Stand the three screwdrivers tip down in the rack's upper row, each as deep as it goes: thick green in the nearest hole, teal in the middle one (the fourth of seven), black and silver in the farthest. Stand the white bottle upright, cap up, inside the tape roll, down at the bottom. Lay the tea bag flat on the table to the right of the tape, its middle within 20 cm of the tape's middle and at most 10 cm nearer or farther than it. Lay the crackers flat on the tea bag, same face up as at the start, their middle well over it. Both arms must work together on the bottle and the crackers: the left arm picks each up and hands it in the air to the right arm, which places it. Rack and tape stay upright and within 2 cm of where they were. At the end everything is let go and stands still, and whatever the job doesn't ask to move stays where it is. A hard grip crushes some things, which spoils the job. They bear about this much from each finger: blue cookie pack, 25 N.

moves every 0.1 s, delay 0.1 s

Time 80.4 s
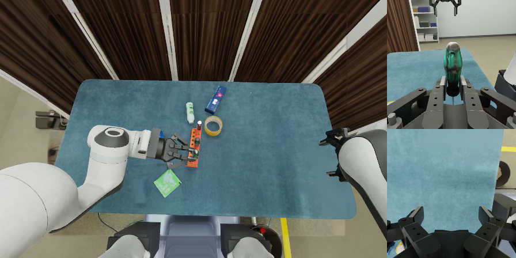C570 R604640273500600500500500400085e558548166 L500656281595529487487501401020e433548210

L500512502
L499512502
L499511503
L499509503
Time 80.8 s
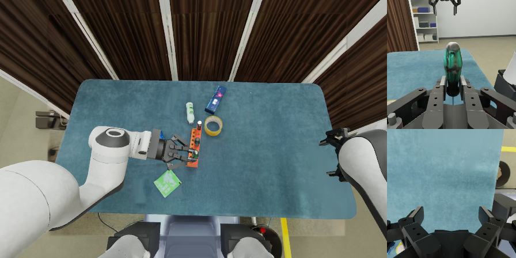C570 R604640273500600500500500400085e558548166 L500657280595528487486500401020e433548211

L500508503
L500507503
L500507503
L500506503
L500506504
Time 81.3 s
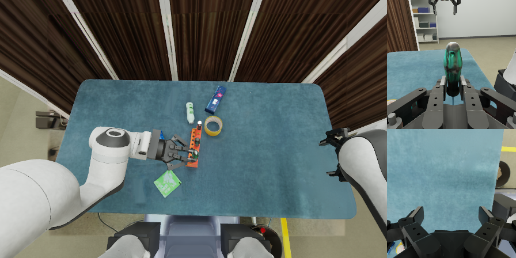C570 R604640273500600500500500400085e558548166 L500658280595528487486500401020e433548212

L500505503
L501503503
L502502502
L502500502
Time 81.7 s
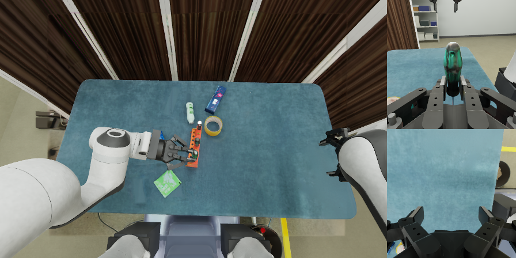C570 R604640273500600500500500400085e558548166 L500659281595529488487500401020e433548212

L502499502
hold
hold
hold
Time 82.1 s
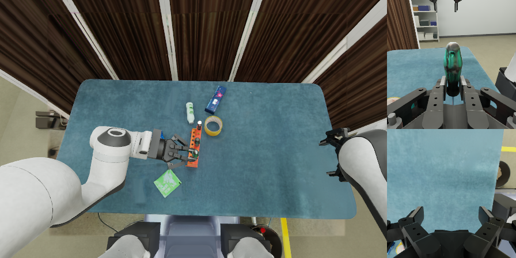C570 R604640273500600500500500400085e558548166 L500659281595529488487501401020e433549213

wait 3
L499504500
L499508500
L499515500
L499521500
L500525500
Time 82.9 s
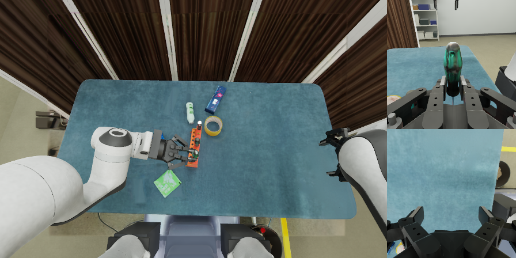C570 R604640273500600500500500400085e558548166 L500662281595530487487500401020e432549214

L500527501
L500528502
L500527503
L500519504
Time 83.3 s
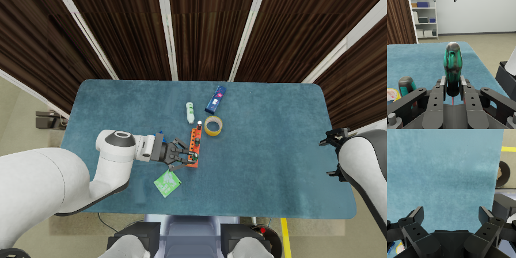C570 R604640273500600500500500400085e558548166 L500669280594531487486499401020e431551221

L500517504
L500515504
L500514504
L500510503
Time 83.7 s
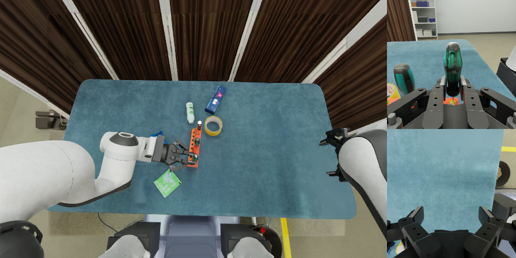C570 R604640273500600500500500400085e558548166 L500675280594530486486499401020e430554227

L499509503
L499508502
L499508502
L499508502
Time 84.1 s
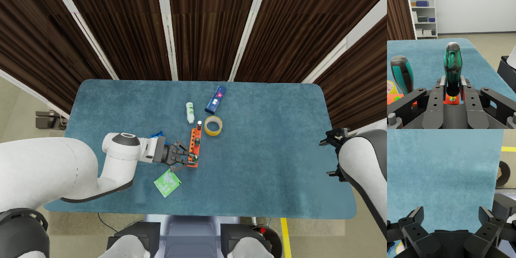C570 R604640273500600500500500400085e558548166 L500678280594530486486499401020e430556230

L499507502
L499507502
L498505502
L498503502
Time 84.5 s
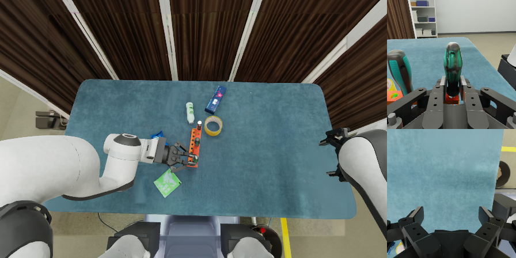C570 R604640273500600500500500400085e558548166 L500680280594530486486499401020e430557231

L498501503
L498500503
L498500503
L499500502
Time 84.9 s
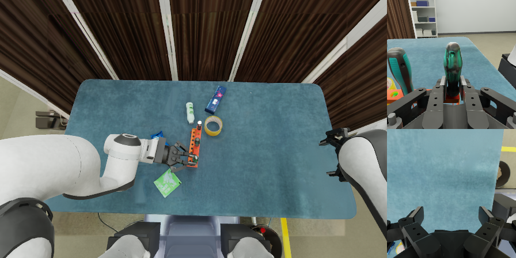C570 R604640273500600500500500400085e558548166 L500681281594530487486499401020e429557232

hold
hold
hold
L499500500500500499522
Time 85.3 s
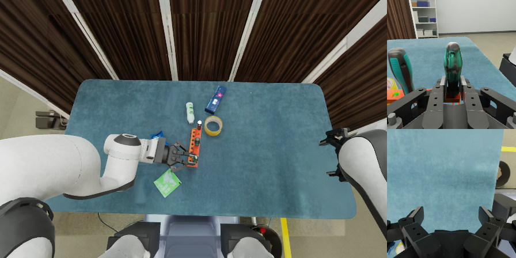C570 R604640273500600500500500400085e558548166 L500681281595530487487500401020e430557232

L499500500499500499522
L499500500499500499522
L500499499499500499513
L502498499500501499505
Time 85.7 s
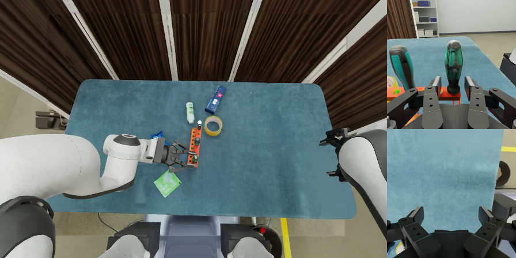C570 R604640273500600500500500400085e558548166 L499681281595530488487500401039e429557233

L502497498
L502497499
L501497498
L501498498
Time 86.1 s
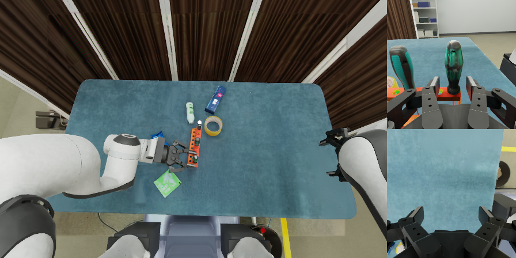C570 R604640273500600500500500400085e558548166 L500681281595529488487500401042e429557233

L501499498
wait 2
L497498499
L493497500
L483494501
L472491503
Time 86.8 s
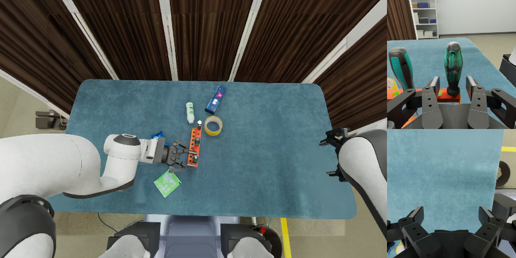C570 R604640273500600500500500400085e558548166 L500681281595529487486500401042e429557233

L465489509502501503500
L461487514505501505500
L470489522509502508500
L481491526512504511500
